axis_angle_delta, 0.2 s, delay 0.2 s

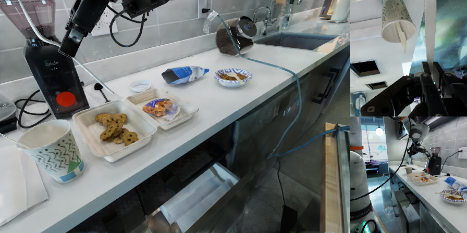R 554 319 254, 3 71 -70, -96 21 18, 7. Camera 242 450 303, 52 -65 -56, -81 -58 -8

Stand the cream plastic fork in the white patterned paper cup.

position: 2.1 6.9 2.3; rotation: 0.66 -0.62 0.43 10.6; gripper: 0.0
